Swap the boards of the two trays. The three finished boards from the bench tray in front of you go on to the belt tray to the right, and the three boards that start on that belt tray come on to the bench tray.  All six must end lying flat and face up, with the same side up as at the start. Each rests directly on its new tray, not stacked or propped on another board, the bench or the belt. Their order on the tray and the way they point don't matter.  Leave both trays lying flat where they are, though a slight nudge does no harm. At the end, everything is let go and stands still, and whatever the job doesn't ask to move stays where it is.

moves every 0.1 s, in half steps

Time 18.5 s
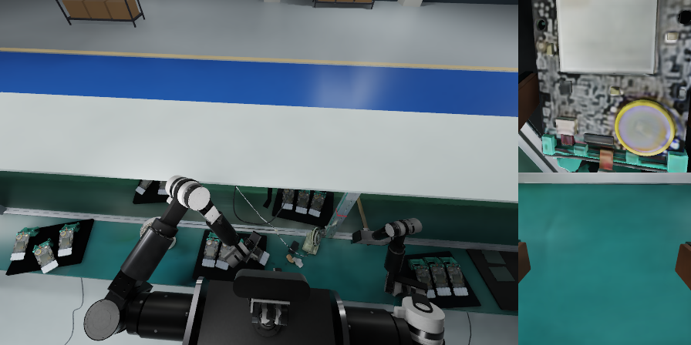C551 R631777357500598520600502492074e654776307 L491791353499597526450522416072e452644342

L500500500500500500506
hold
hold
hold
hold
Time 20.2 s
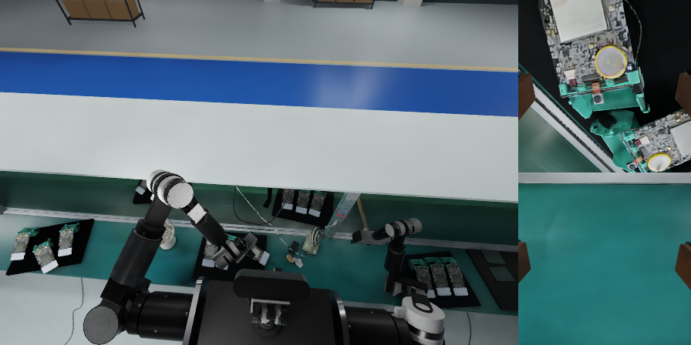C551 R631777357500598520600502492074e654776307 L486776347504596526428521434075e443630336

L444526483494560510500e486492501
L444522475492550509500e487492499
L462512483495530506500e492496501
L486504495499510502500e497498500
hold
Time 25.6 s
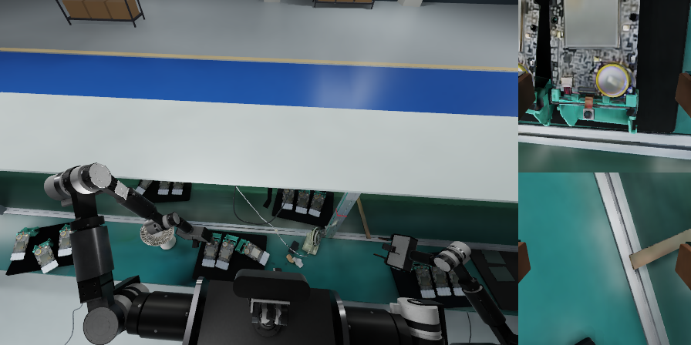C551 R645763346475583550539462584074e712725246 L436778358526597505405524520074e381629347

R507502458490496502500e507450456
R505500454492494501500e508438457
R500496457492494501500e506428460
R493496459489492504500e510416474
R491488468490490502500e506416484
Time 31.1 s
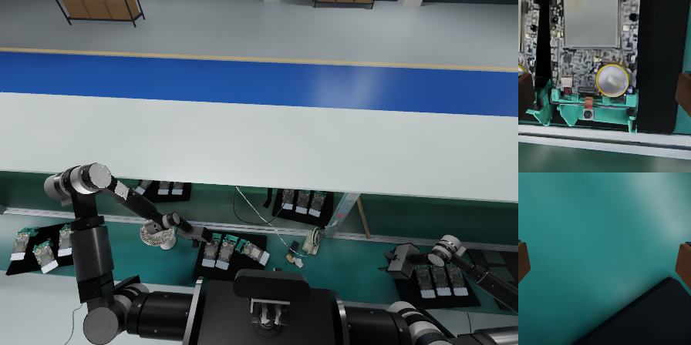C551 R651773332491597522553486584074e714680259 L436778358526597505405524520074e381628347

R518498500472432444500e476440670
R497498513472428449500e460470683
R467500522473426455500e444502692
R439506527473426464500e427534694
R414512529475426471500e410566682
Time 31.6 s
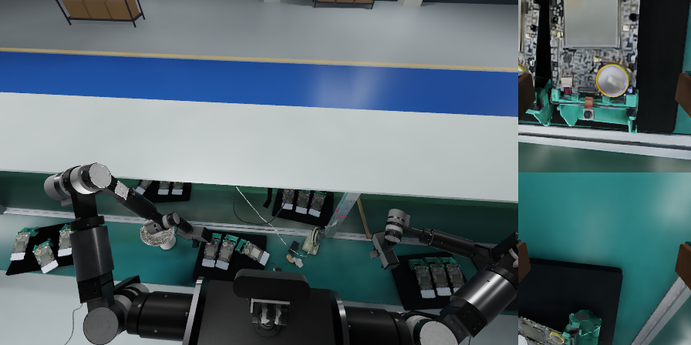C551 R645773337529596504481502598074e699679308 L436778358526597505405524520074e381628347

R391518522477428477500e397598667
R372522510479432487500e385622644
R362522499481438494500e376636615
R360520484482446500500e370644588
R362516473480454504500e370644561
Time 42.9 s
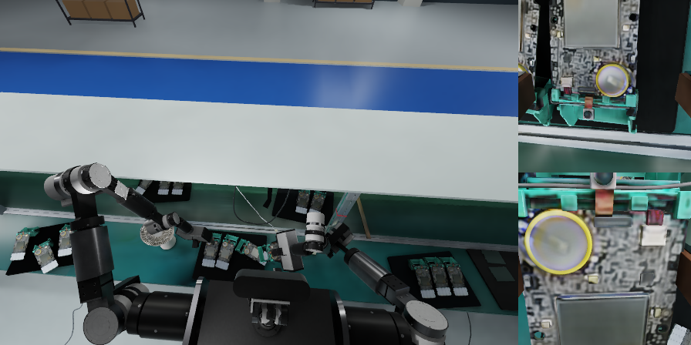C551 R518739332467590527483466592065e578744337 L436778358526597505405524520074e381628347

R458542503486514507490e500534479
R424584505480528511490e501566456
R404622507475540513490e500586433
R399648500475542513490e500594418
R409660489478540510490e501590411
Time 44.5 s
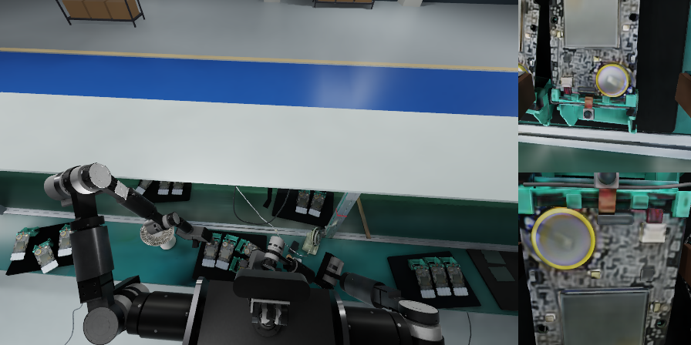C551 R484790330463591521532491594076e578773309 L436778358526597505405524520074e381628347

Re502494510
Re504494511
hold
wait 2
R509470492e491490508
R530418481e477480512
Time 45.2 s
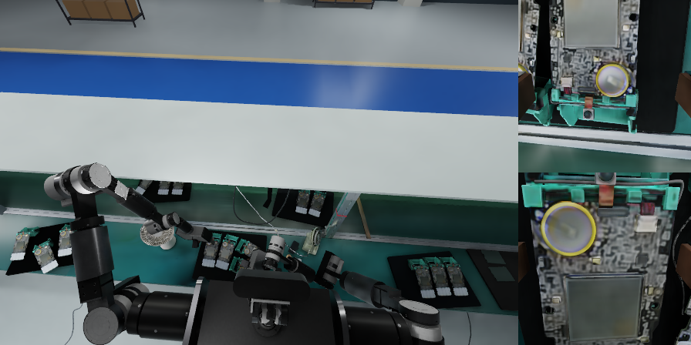C551 R486785328464591521533491594075e578771311 L436778358526597505405524520074e381628347

R533412481e474478512
R512460492e488488505
R501494498
R500500500
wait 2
R504508544500508506500e520510501
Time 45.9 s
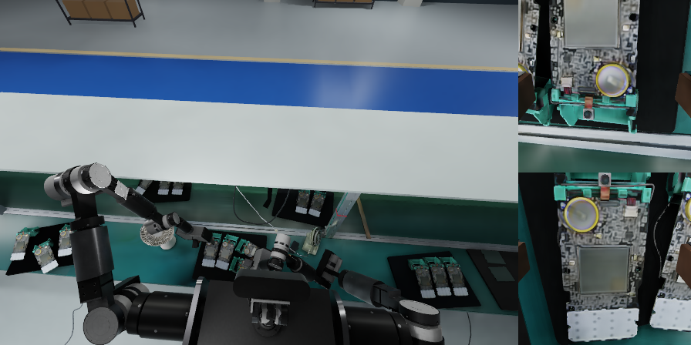C551 R489777329463590522534491594075e576770312 L436778358526597505405524520074e381628347

R524526630505522518500e559532499
R540532643510524516500e568536495
R527518566503512505500e531516498
R506504511
hold
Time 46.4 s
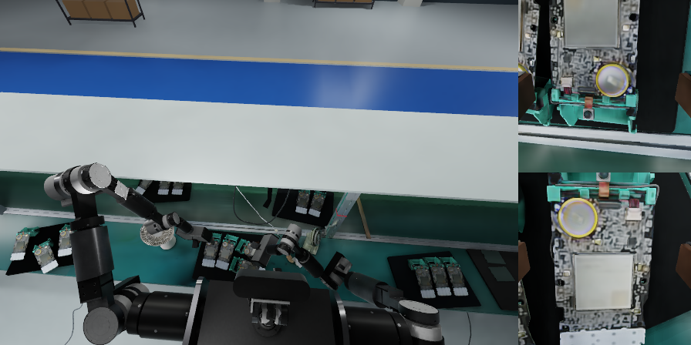C551 R494781349458586530546492588075e585775311 L436778358526597505405524520074e381628347

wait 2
R489518506e501504496
R472556520e505510488
R472562520501498498500e506510487
R489530506e502506494
R500506500
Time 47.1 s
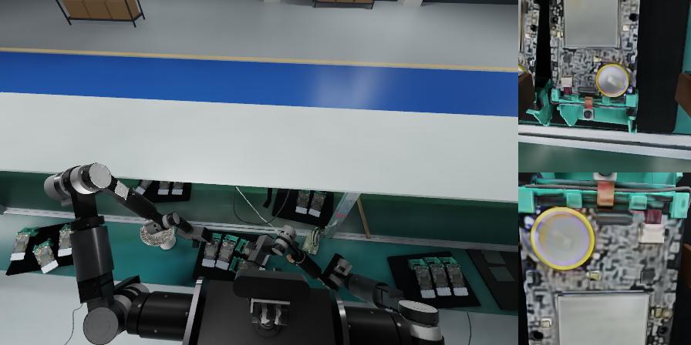C551 R489790352458586530545491589075e586776309 L436778358526597505405524520074e381628347

hold
hold
hold
R500500500499500502460
R500500500499500502460
R500500500500500500460
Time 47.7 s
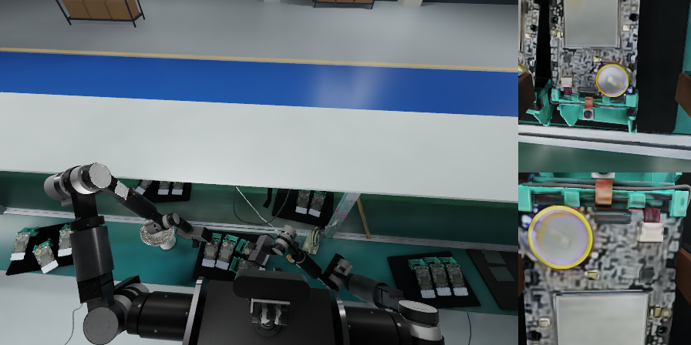C551 R490790352458586530545491589065e586776309 L436778358526597505405524520074e381628347

R500500500500500500460e507494514
R500500500500500500460e508494512
hold
hold
hold
hold
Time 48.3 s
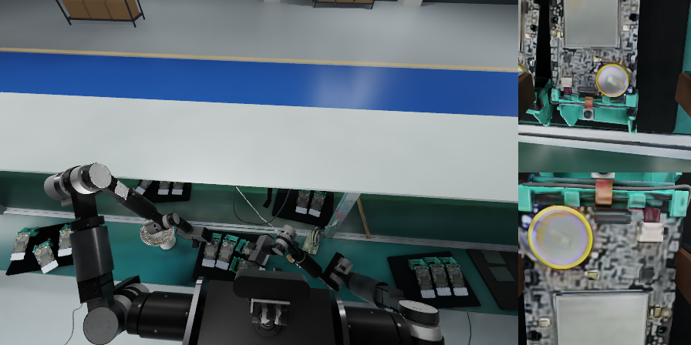C551 R490790352458586530545491589065e587775311 L436778358526597505405524520074e381628347

hold
hold
hold
R504494498e502496507
R518480492497496497490e510486525
R537462485495490493490e520474547
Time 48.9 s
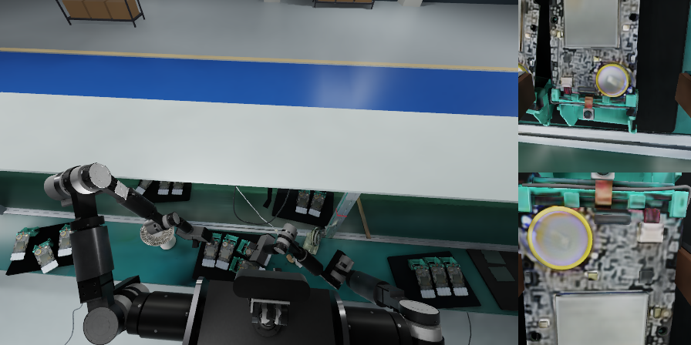C551 R493787350459587527542492590065e589773315 L436778358526597505405524520074e381628347

R557444481496484489490e530460563
R573432474496480486490e535448576
R590426470499478483490e541436581
R610426468503476476490e544426581
R621428470505476470490e544418578
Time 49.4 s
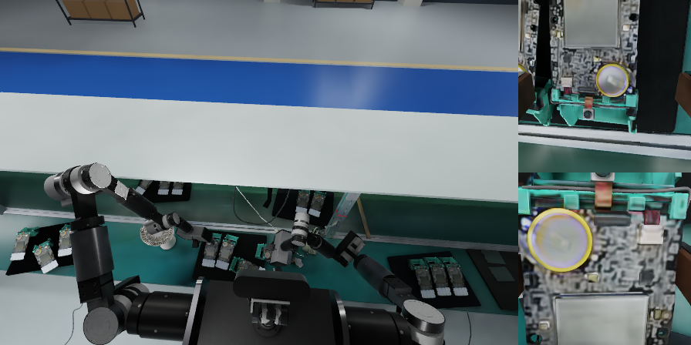C551 R518769341472594517520488597065e599757335 L436778358526597505405524520074e381628347

R626432477508476470490e543414569
R624438483509478471490e541420557
R609446491511484472490e533430545
R582460497510488479490e523444531
R547476498505492488490e514468517
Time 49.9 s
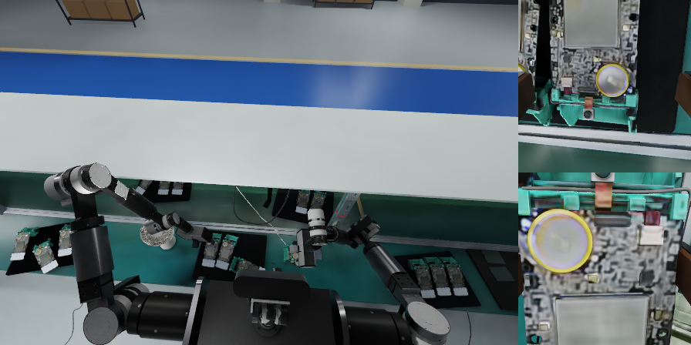C551 R547755337492597521500479598065e608739348 L436778358526597505405524520074e381628347

R517490502e503488505
hold
hold
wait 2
R502498515510500498490e506490505
R508492558527498494490e522462517
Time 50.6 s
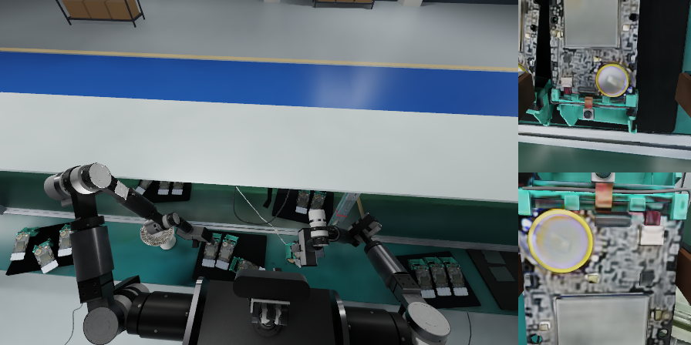C551 R548754341494596528498472596065e610734349 L436778358526597505405524520074e381628347

R516478604546492487490e544432528
R527456633558490479490e555410532
R536438638559490478490e557404526
R535436615552492479490e552418516
R526452571533496486490e532446509
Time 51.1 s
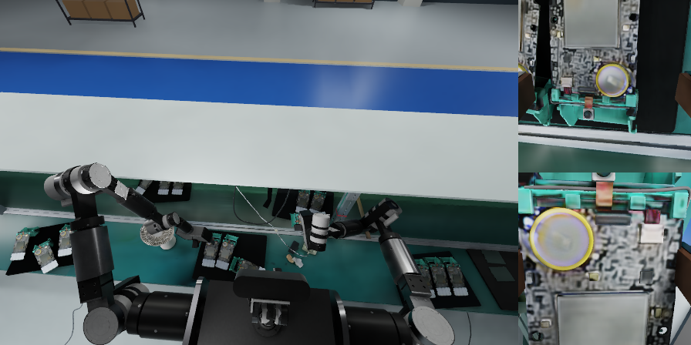C551 R555741373505571570482432571065e622715356 L436778358526597505405524520074e381628347

R512480523511498494490e513480503
R502498504
hold
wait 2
R487508512499504510490e498516496
R454532550498518530490e492558488
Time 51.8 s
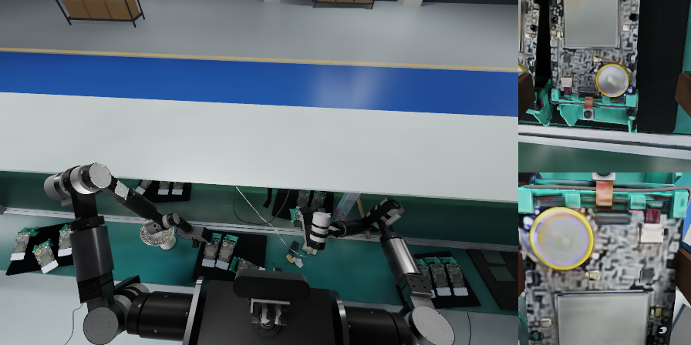C551 R553741378503570572488429570065e623717355 L436778358526597505405524520074e381628347

R433564592497534546490e481602476
R440594617499542550490e478628462
R467612620500544543490e480628450
R494610598499538531490e480606450
R504578556500524516490e486566464
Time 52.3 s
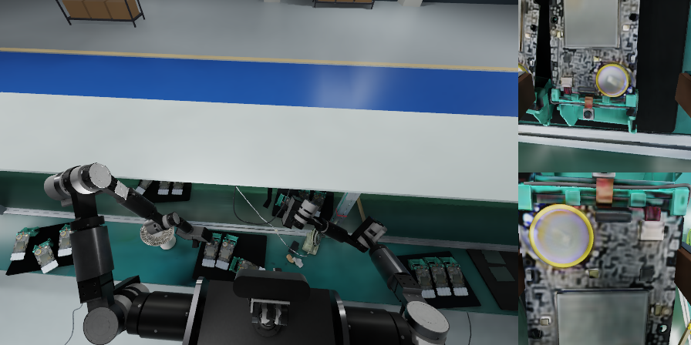C551 R543765407502570572539433563065e618744345 L436778358526597505405524520074e381628347

R504532517499510504490e492524488
R502506501
hold
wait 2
R498496509500504503490e494500500
R495486536502514513490e480498501
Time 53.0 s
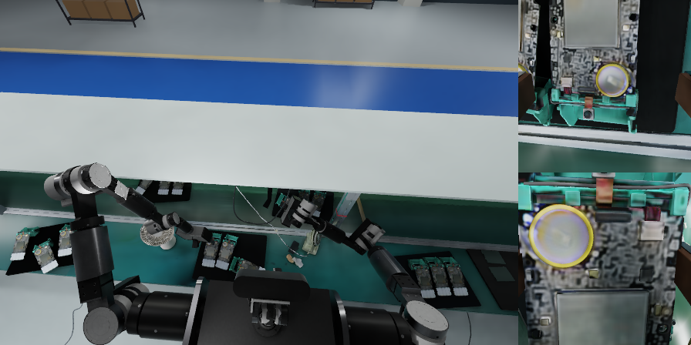C551 R543767410504570572545435561065e616747343 L436778358526597505405524520074e381628347

R495476567504528522490e465498501
R500472588505542531490e446496501
R504476599504550538490e436494500
R511488603501554541490e428490498
R518506595499556541490e422488495
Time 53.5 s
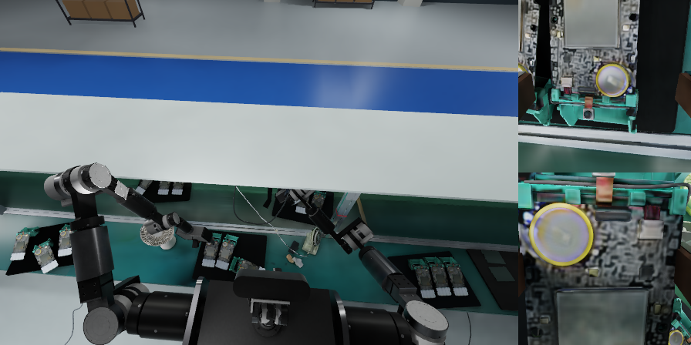C551 R545762436513570571585456528065e600745343 L436778358526597505405524520074e381628347

R520528578496556539490e420484494
R514552557491554537490e420480491
R504570535488548532490e423478488
R494582513486542525490e431478488
R483584496486534522490e440478487
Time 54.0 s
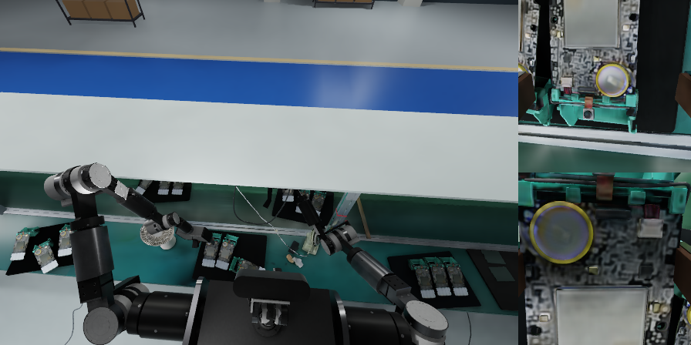C551 R547779448521581555598485486065e580740341 L436778358526597505405524520074e381628347

R478574483487526518490e452484488
R477558480489518512490e465486491
R485534487493508505490e480490496
R494512495e491496498
hold
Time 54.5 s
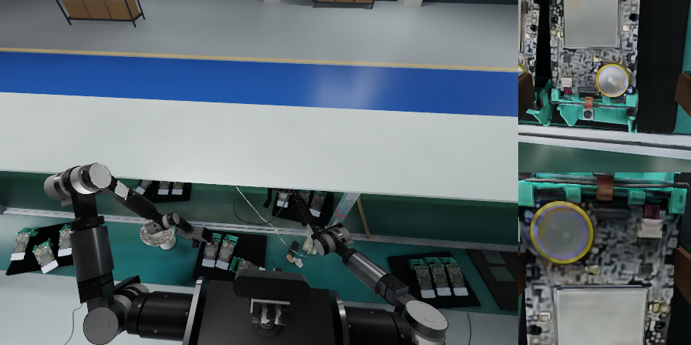C551 R543790445520586547597491476065e573737339 L436778358526597505405524520074e381628347

hold
hold
hold
R500500500500500500514
R500500500500500500510
R500498500500500500505
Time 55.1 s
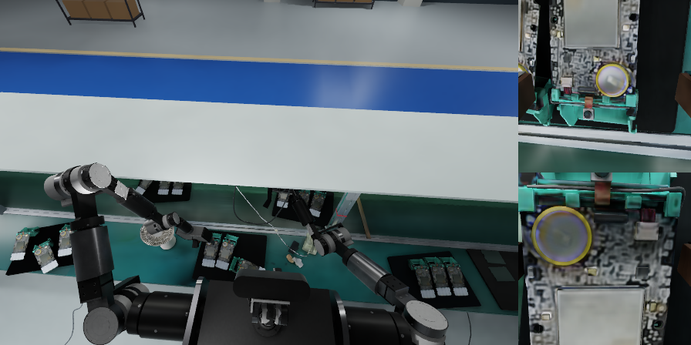C551 R543790445520586547596491475076e573737339 L436778358526597505405524520074e381628347

Re512500505
Re512500505
hold
hold
hold
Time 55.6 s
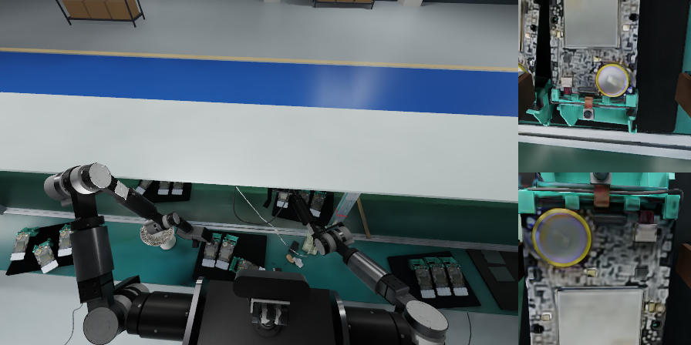C551 R543789445520586548596491475075e574737339 L436778358526597505405524520074e381628347

R497484492e500504497
R488448474e491510489
R482426460e485514484
R485442466e488512487
R492478485e497506495
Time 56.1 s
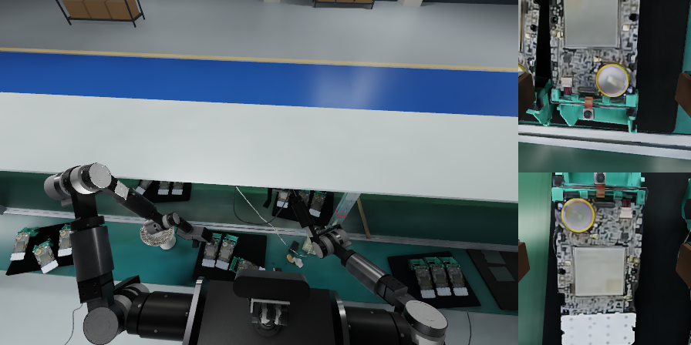C551 R541777438520586547596491475075e571739337 L436778358526597505405524520074e381628347

R497498497
hold
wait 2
L502498501e507496498
L503496500502502501500e511492496
L504496498e512492495
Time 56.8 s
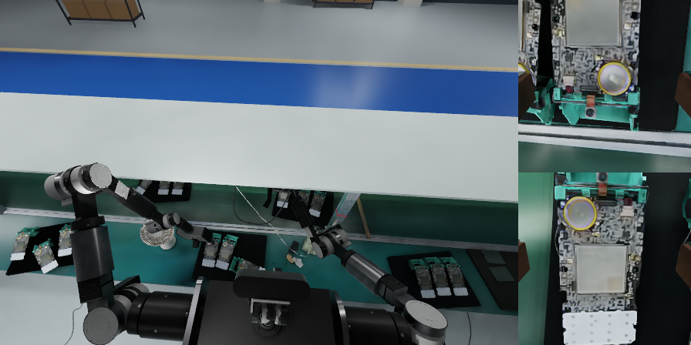C551 R540777438520586548597491476075e571739337 L436778358525597506405524521074e382628347

L503496500e508496497
hold
hold
hold
hold
L509518502e504518517
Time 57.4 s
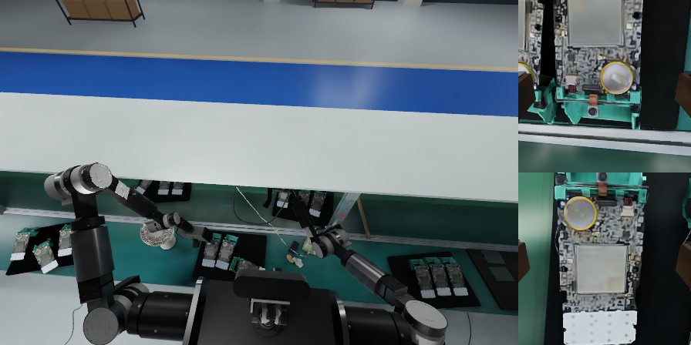C551 R540777438520586548597491476075e571739337 L437778358525597506405523521074e382629348

L523556504e506562553
L528584501e505594573
L521570491e504578556
L509530492e502534523
L501504498
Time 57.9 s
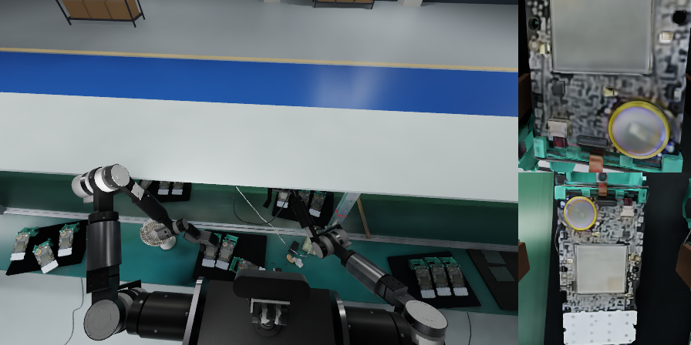C551 R540777438520586548597491476075e571739337 L441791358525597506405523521074e383643359

hold
hold
hold
L500500500500500500460
L500502500500500500460
L500502500500500500460
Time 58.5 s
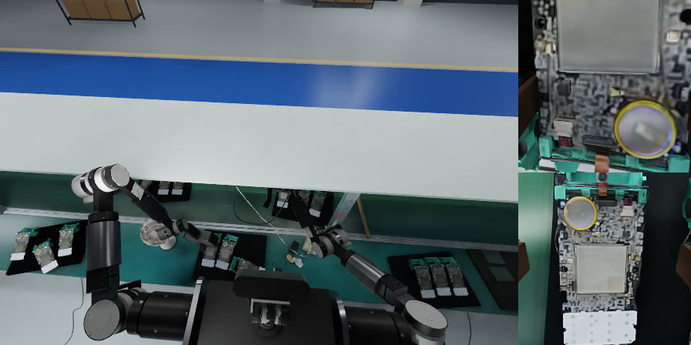C551 R540777438520586548597491476075e571739337 L441791358525597506405524521064e384642359

L500500500500500500460
L500500500500500500460
hold
L503478503497492500490e513474485
L509432508492470501490e535418448
L515398513491456498490e547388419
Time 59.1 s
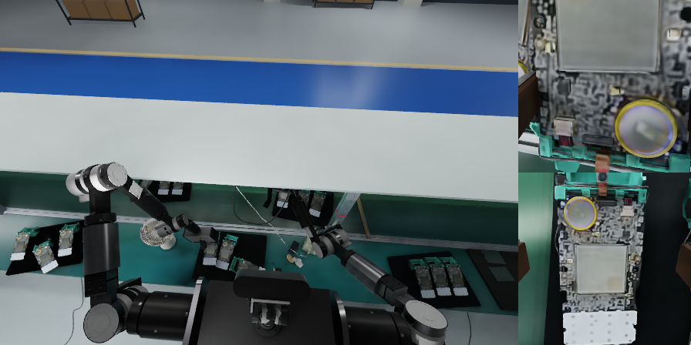C551 R540777438520586548597491476075e571739337 L443782359525597505403525504064e388634353

L514416512497466497490e533414428
L505466507500486500490e518464468
L502494501
hold
hold
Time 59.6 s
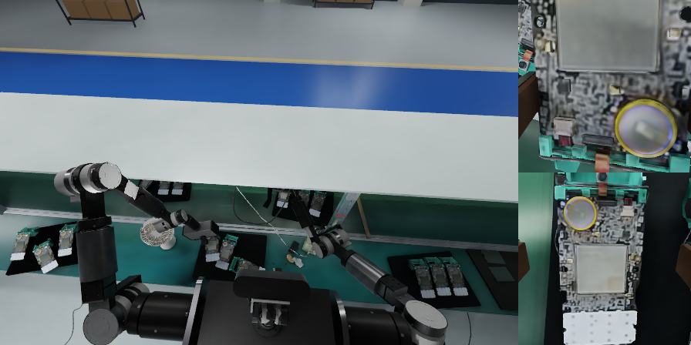C551 R540777438520586548597491476075e571739337 L444774360525597506403525494064e393624345

hold
L513498503502498501490e510500501
L547494510504490498490e538498502
L589490511507480498490e567500503
L619492500507472498490e603502497
L635494479504468495490e616506492
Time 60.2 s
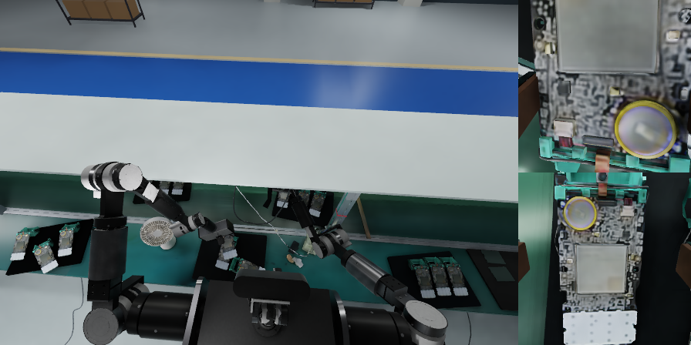C551 R540777438520586548597491476075e571739337 L465772361524596516407528476064e409624344

L634498455501466496490e619510485
L620504435498466499490e616514479
L595510424496472499490e600516476
L569510430496480499490e577514479
L537506455497488500490e546510487
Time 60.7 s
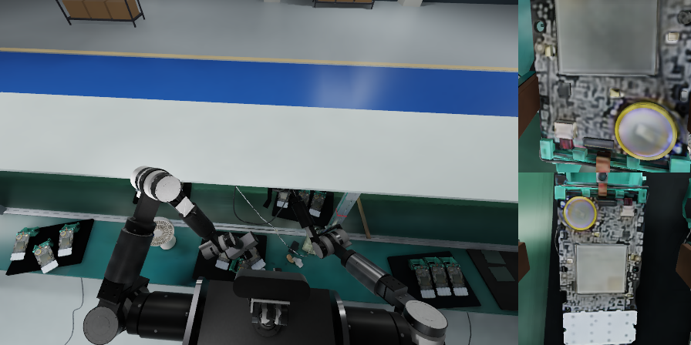C551 R540777438520586548597491476075e571739337 L491773345520596521417528452064e435628339

L513504482e517504496
L503502497
hold
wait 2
L503520518500482503490e522518506
L505568549499444507490e554564526
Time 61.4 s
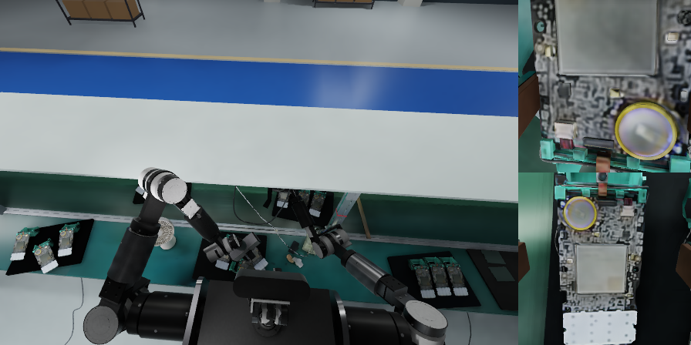C551 R540777438520586548597491476075e571739337 L492778348515596523425527439064e439631340

L501602551498420509490e572600539
L499582523496438507490e556582527
L502536501497478503490e523536510
L503506497
hold
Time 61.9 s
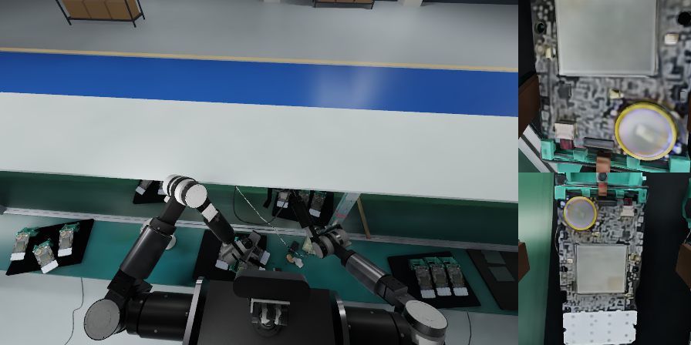C551 R540777438520586548597491476075e571739337 L492791353503597525449523417064e449645345

hold
hold
L500500500500500500514
L500500500500500500511
L500500500500500500506
hold
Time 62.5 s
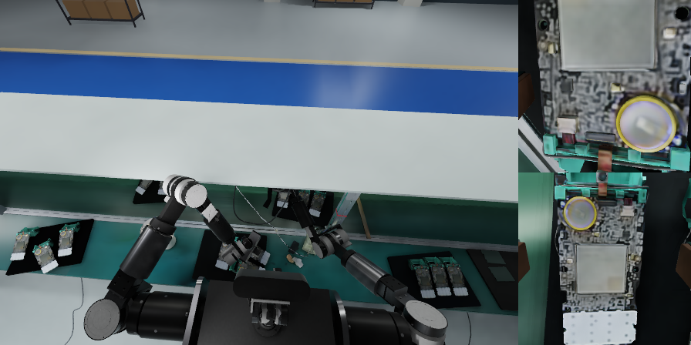C551 R540777438520586548597491476075e571739337 L492791353503597525449523417075e449643344

hold
hold
L498462490e488470487
L492394467e462414459
L490388460e456408451
L497448482e480458474
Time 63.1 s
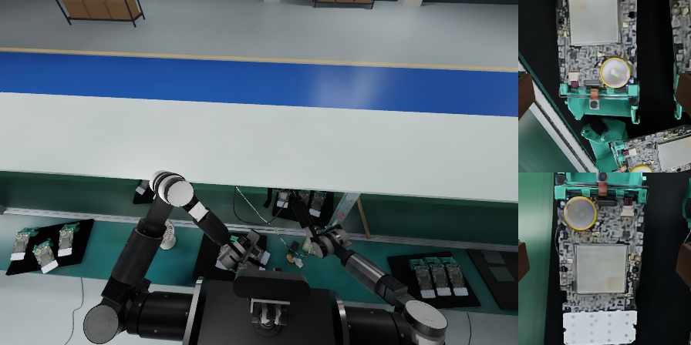C551 R540777438520586548597491476075e571739337 L491774347503597525449523417075e443631338

L500490500
hold
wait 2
L485508460486486498500e488502511
L458518387457462494500e461508532
L458514378454460495500e454510537
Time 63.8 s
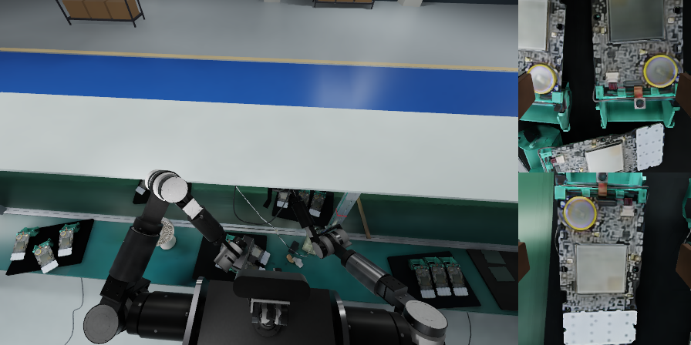C551 R540777438520586548597491476075e571739337 L485775332503600506465507406074e438631341

L481504446480482499500e479506518
L497500492
hold
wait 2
L505532507e524518503
L509588514e560556510
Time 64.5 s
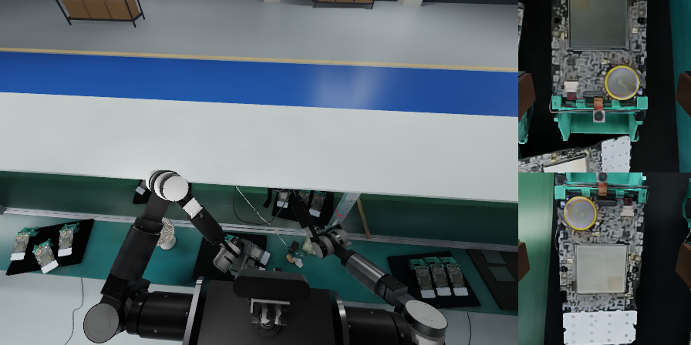C551 R540777438520586548597491476075e571739337 L485782329503600501470502405074e439634343

L505596507e563564513
L498546499e530532505
L498508499
hold
hold
hold
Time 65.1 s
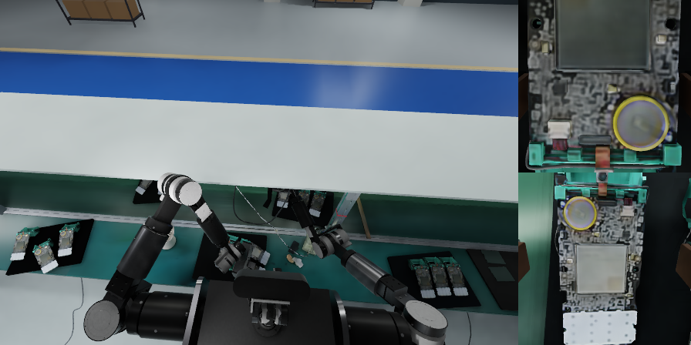C551 R540777438520586548597491476075e571739337 L485791330503600501470502405074e446641344

L500500500500502500460
L500500500500502500460
L500500500500500500460
L500500500500500500460
L500500500500500500460
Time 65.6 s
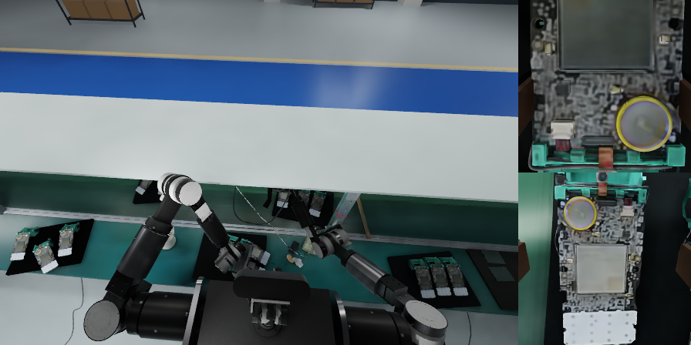C551 R540777438520586548597491476075e571739337 L485791330503600501469502405065e445640344

hold
L498478506503508497490e489476488
L491428516506524490490e458426463
L488392516510534485490e434396445
L492412509511526488490e446418450
L496464505507508495490e479468476
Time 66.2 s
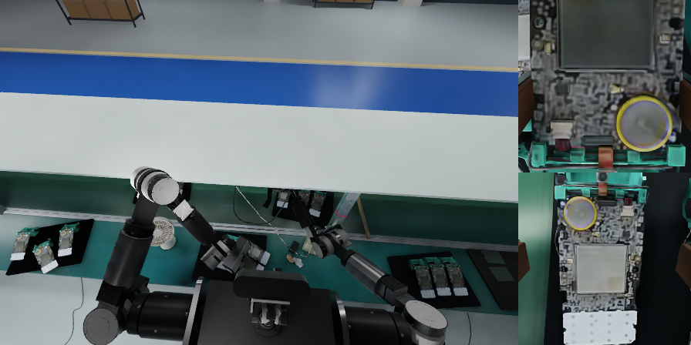C551 R540777438520586548597491476075e571739337 L483773332512599506451511414065e435624335

L500494503
hold
hold
hold
L495500509500504500490e493500505
L485500532506516500490e483498507
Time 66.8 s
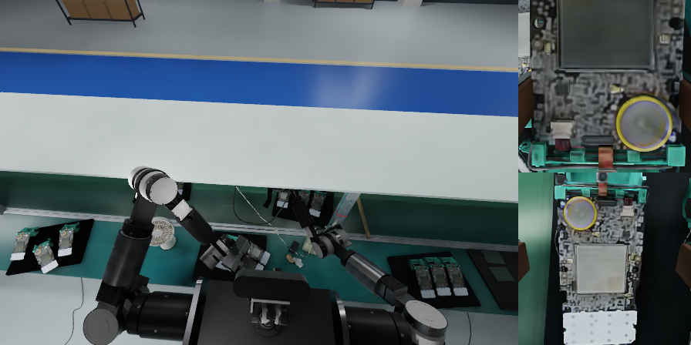C551 R540777438520586548597491476075e571739337 L482772334513599507448513416065e433623335

L471500557513530501490e476494506
L453500576514540502490e468490504
L436498585517548504490e460488503
L421498585518554507490e458488503
L409500574514556512490e455488503
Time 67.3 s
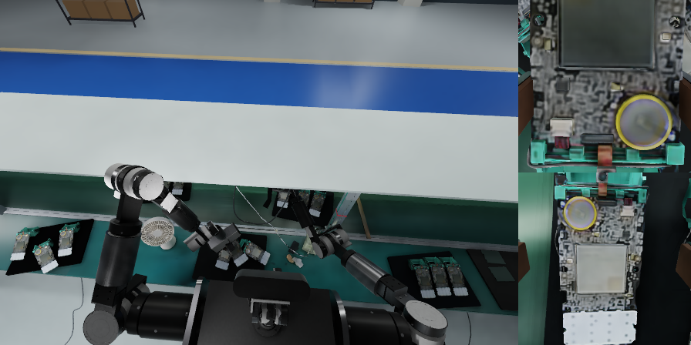C551 R540777438520586548597491476075e571739337 L466772354514598515415519451065e424621336

L402500563512554513490e453490502
L405500548508550512490e456490502
L413500533505544512490e460492500
L430500519502532510490e470494501
L458500509500516506490e483496498
